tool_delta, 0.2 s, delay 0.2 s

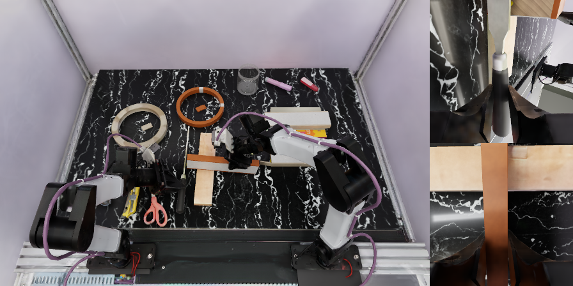R 37 894 465, -68 73 3, 6 1 100, 22. L -131 896 386, 81 51 28, 53 -85 2, 19. Camera 949, -1 85 52, 100 2 0

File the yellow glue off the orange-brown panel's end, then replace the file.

R500500500500500500478 L480503492499497504481
